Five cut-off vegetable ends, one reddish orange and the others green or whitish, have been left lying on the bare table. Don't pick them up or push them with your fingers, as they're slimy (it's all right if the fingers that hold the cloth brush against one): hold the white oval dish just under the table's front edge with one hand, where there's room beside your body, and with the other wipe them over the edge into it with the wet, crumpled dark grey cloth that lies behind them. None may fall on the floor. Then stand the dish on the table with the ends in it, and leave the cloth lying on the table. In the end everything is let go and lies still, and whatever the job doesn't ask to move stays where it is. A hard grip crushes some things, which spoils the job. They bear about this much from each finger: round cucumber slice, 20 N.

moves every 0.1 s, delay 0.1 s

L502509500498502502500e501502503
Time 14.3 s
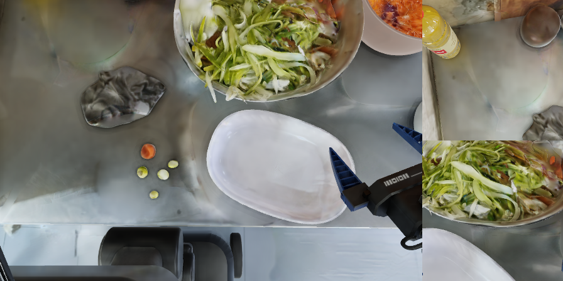C578 R557612275472557577593498536101e552591164 L398558346506585552599502485101e383517251

L508535500494507507500e503508512
L515569498489515514500e506516522
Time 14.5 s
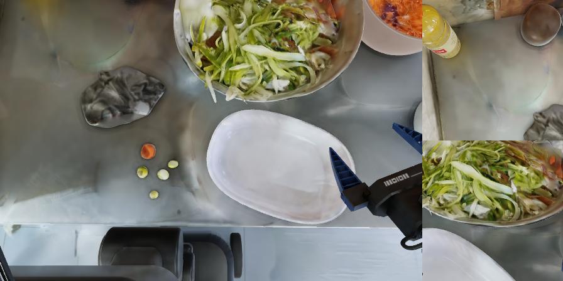C578 R557612275472557577593498536101e552591164 L399561346505586550598504482101e383517252

L523599492483523518500e509526531
L529617482480529519500e510535538
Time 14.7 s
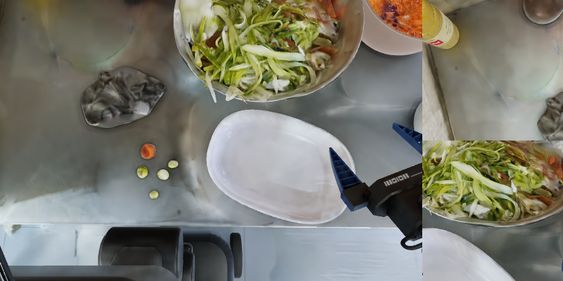C578 R557612275472557577593498536101e552591164 L402576346501591542594513469101e384521257

L534626470479535517500e508543539
L540624457479539513500e506549536
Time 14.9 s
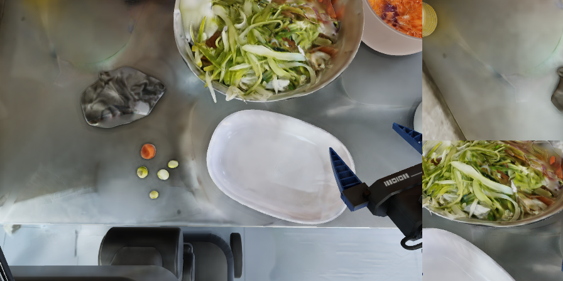C578 R557612275472557577593498536101e552591164 L408600342496596529583519447101e386529264

L543614447481540508500e505552532
L545598442483538502500e503551525
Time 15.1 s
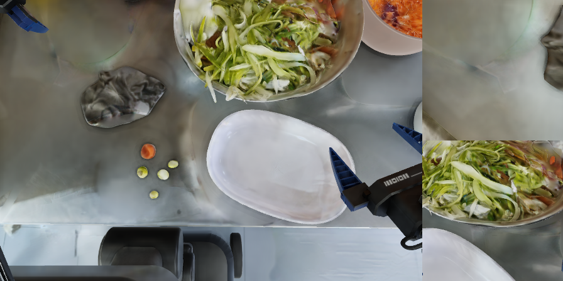C578 R557612275472557577593498536101e552591164 L416624334494598516563517424101e387538271

L542577445486533498500e502547519
L535554455490525497500e501537513
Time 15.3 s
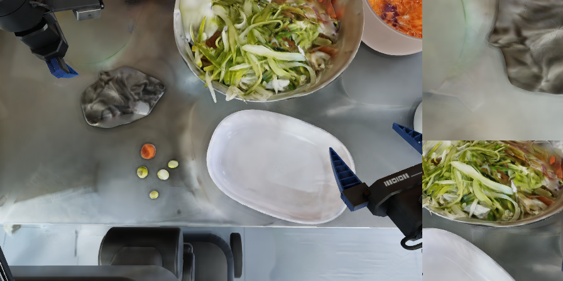C578 R557612275472557577593498536101e552591164 L425643323496600507540508409101e387548276

L523531471494515497500e500523507
L511513487498506498500e500510502
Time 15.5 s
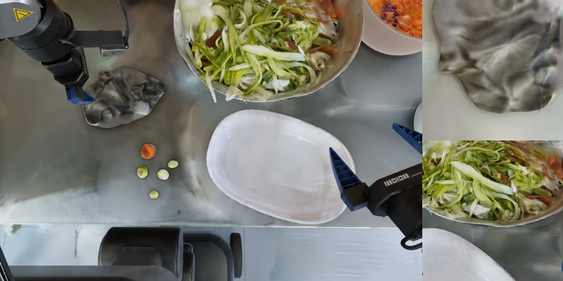C578 R557612275472557577593498536101e552591164 L431652315499600501526501403101e387554278

L503503498
hold
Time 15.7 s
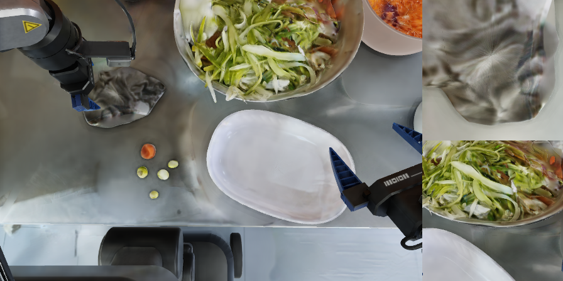C578 R557612275472557577593498536101e552591164 L433654313500600500523500403101e387556278

hold
hold
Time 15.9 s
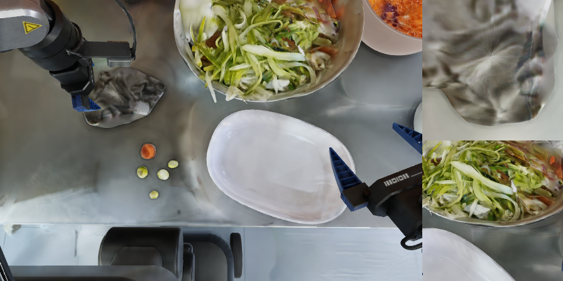C578 R557612275472557577593498536101e552591164 L433654313500600500523500403101e387556278

R501501499500498499500 L500502500
R501503498501497498500 L501504501500499499500
R502506495501494496500 L502507501500499497500
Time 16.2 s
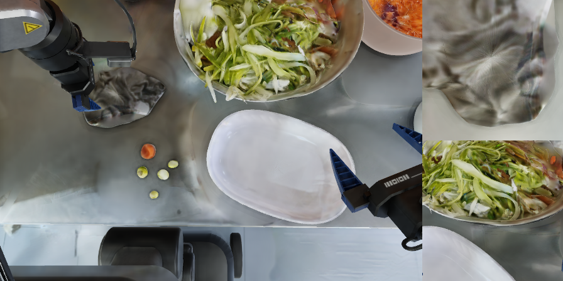C578 R557612275471558577593496538101e552591164 L433654313500600500523500403101e387556278

R502508493502492494500 L503510502500499496500
R504509492502491494495 L503513502500499496500
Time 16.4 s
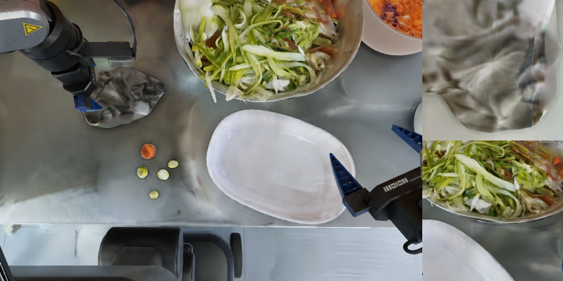C578 R558614274470558576590492542101e552592165 L434656314503600501524500403101e386557279

R504510492502490494495 L504514503500499496500e493516502
R504510492502490493494 L503513503500499496495e492517502
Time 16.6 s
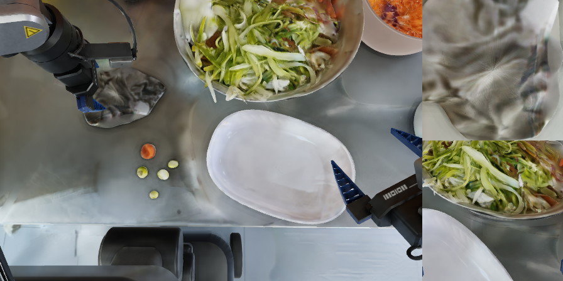C578 R558616272467559574586487549098e552594165 L434658314506600501524500403101e385560279

R503510492502491493500e500495497 L503513501499498495495
R503510492502491493495e501491496 L503513502499498495495
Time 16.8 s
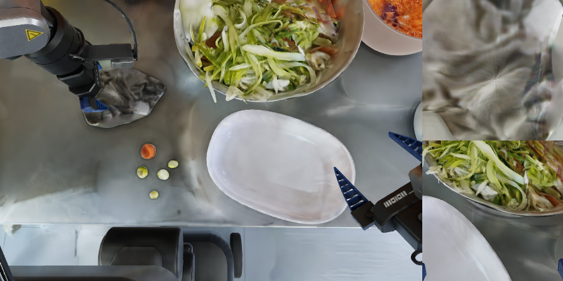C578 R559618270465559573582481555095e552594165 L435661315509600501525499403098e384563279

R505513490501490493500 L503514503500499496500
R504512490501490493495 L504514503500499496500
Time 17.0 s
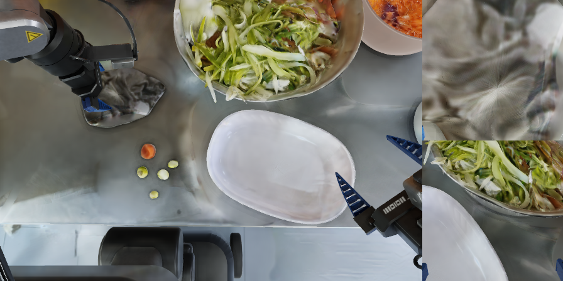C578 R560620269463560571576476560092e552593165 L436664315512599501526498404096e383565279

R504510492502490494500e503491499 L504514502500499496500
R504510492502490493495e504487498 L503513501500499497500
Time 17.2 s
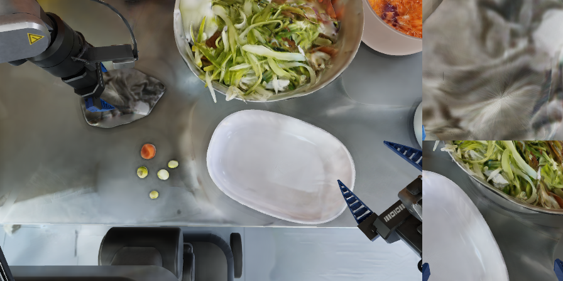C578 R561622267461560569570471565089e552593165 L436666316515599501527497404095e382567279

R505513490501490493500 L503513501500500498500
R503512490501490493495 L502513500
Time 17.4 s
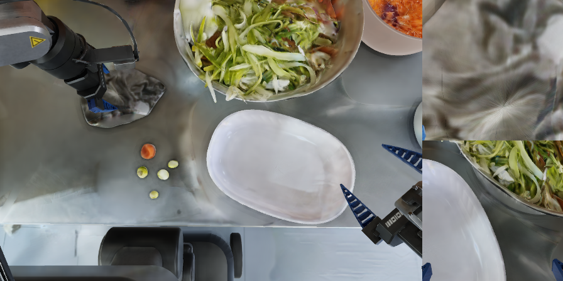C578 R562624265459562567563466570086e553591165 L437669316517599502528497404095e382569279

R503510492502490493500e504489500 L501513499e498514500
R504510492502490493500e505484499 L500512499e497515499
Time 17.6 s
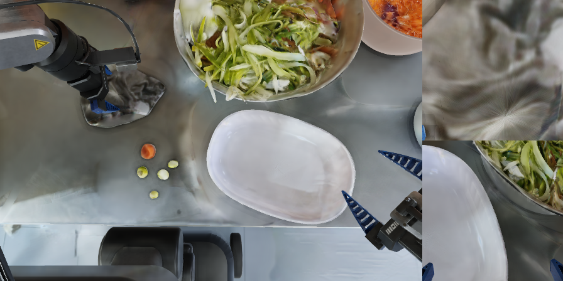C578 R562626263457563565556461573084e553590165 L437671317517598502527497404095e382571279

R505513490500491493500 L501512498
R504512490501490493495 L501509498
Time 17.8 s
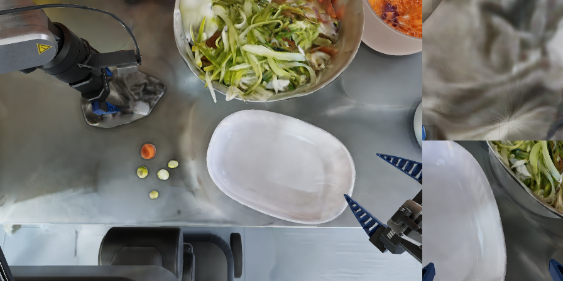C578 R563628262456564563548457577083e554588165 L437673317517598502527497404095e381575279

R504511491501490493495 L501507498
R504511492502490493494e505484500 L500506498499500500495
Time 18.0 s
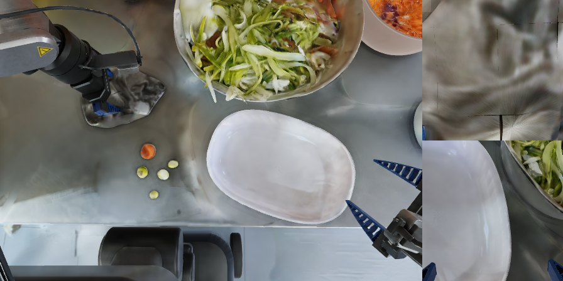C578 R564630260455566561540454579080e555587165 L437674317518598503527498404095e380577279

R504511492502490492500e506480500 L500505498499500500495
R505514488500490493495 L500504498499500500490
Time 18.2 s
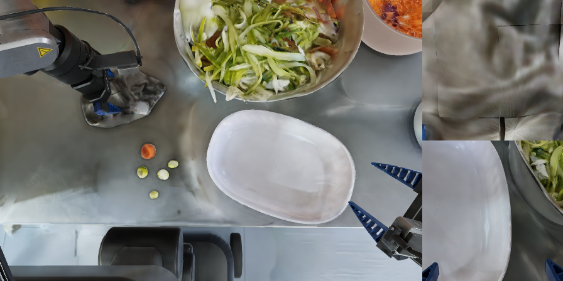C578 R565632259454567559531450581076e556585166 L437675317519598503527498404093e380578278

R504512490501490493500 L500504498499500501490
R504511491501490493495e504489502 L499504497499500501490
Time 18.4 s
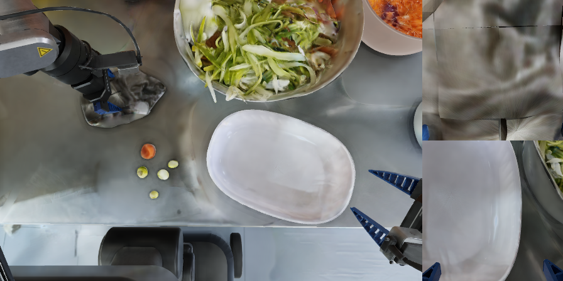C578 R566635256454569556522448582073e557583166 L438675317519598503528497404088e380579278

R504510491502490492500e505484501 L499504497499500501490
R505512489501490492495 L499504498499500501490
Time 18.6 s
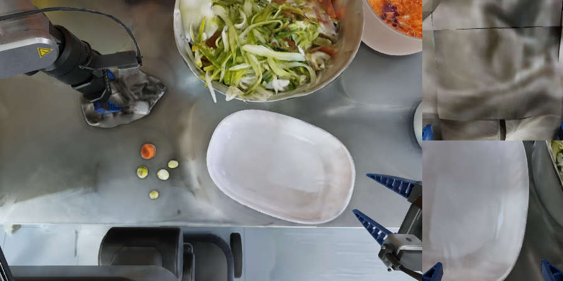C578 R567636255453570554512445582071e557581166 L438675317519598503527497404084e380579278

R504512490501490493500 L498504499499500501490
R504511491501490493500 L498503499499500501490
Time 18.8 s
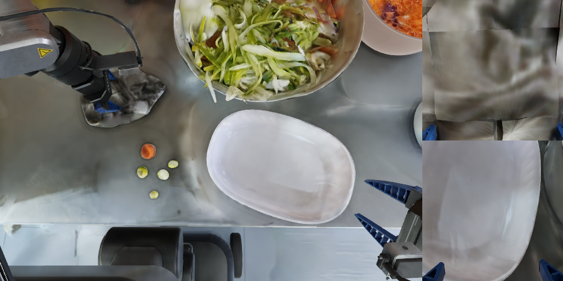C578 R568639253454572551503443582068e558580166 L438675317519598503527497404079e380579278

R504511492502490493500e504487502 L498503499499500501490
R504511492502490493495e504484502 L498502500499500501490
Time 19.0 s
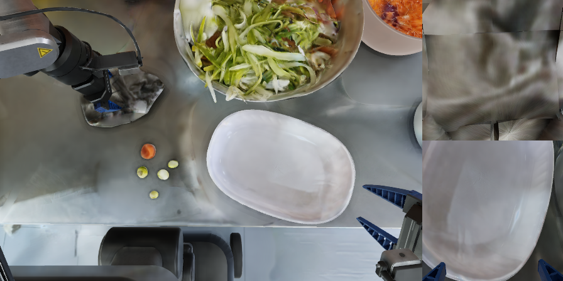C578 R568641251454574549494442581067e558579167 L438675317519598502528497404076e380579278

R504513488500491493495 L498502499499501501490
R503507493500495495500 L498502499499501501490
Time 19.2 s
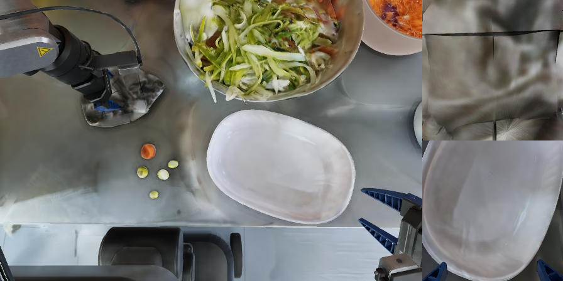C578 R569643250454575547485441579064e559577167 L438675317520598502528497404073e380579278

R502506494500495496500 L498502499500500502492
R502508493501493495500e503489502 L497502499500500502495
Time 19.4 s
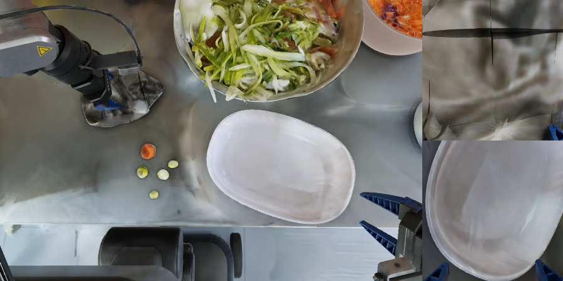C578 R570644248455577546480441579062e559576167 L438675317520598502527497404068e380579278

R502507494501494496500e503487502 L497502499499501501495
R503507492500494496495 L497502499
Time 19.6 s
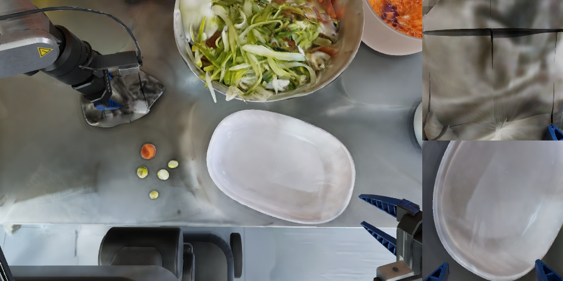C578 R570646247455578545473441576062e559575168 L438675317519598502527497404068e380578278

R503507494501494495495 L498501499500499501506
R502507494500495496500 L498501499
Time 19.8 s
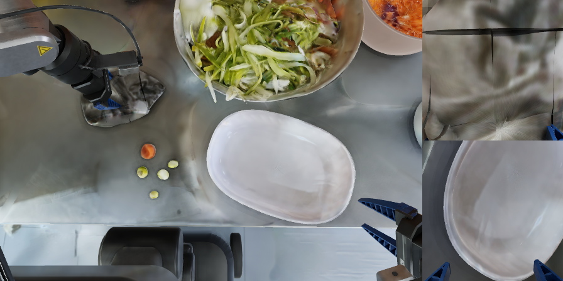C578 R571647246456579543468442575059e560574168 L438675317519598502527497404067e380579278

R501505496501496497500e502493502 L498501499
R501504497501496497495e502491502
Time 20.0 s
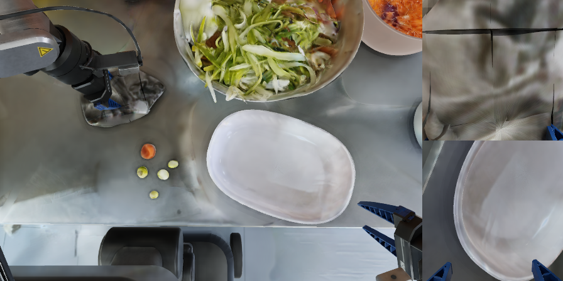C578 R571648245457580542464442573058e560573168 L438675317519598502528497404067e380578278

R502505495500496497495 L498500499
R502505495500496497500
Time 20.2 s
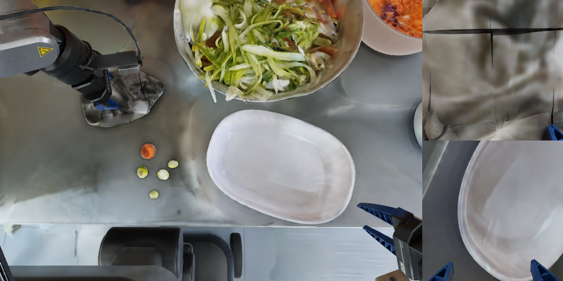C578 R572649245457580542461442571055e560572168 L438675317519598502528497404067e380578278

R502505496500496497500
R501504497500497498500
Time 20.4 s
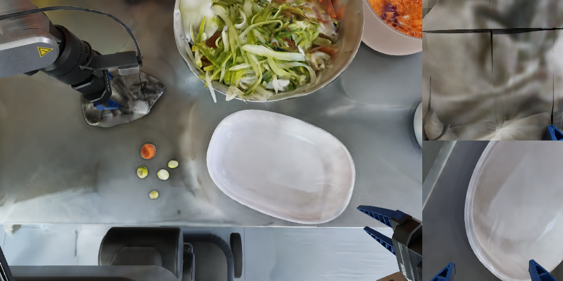C578 R572650244458581541457443570054e560572168 L438675317519598502527497404067e380578278

R501503498500497499500
R501503498500497498500e502493502 L499500500
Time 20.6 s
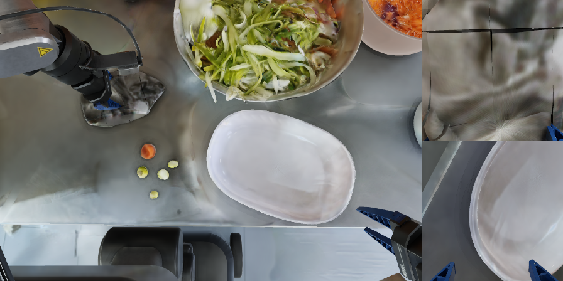C578 R572650243458582540455443569054e560572168 L438675317519598502527497404067e380578278

R501503498501497498500e501492502
R500504495500497498500 L499499500
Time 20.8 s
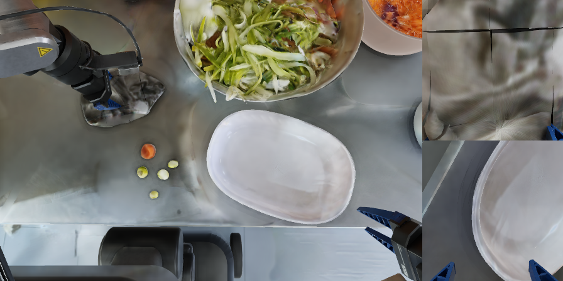C578 R573651243459582540453443568054e560571169 L438675317519598502527497404067e380578278

R501504496500498498500
R501504497500497498500
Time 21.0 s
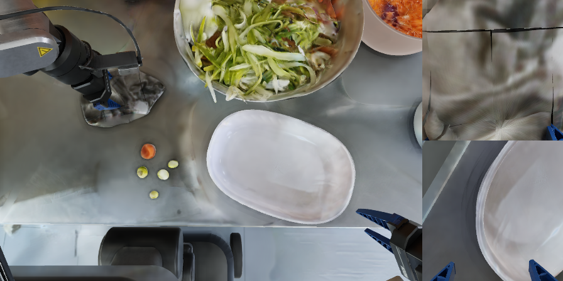C578 R573651243459582539451444567054e560570169 L438674316519598502527497404067e380578278

R500504497500497498500
R501503498
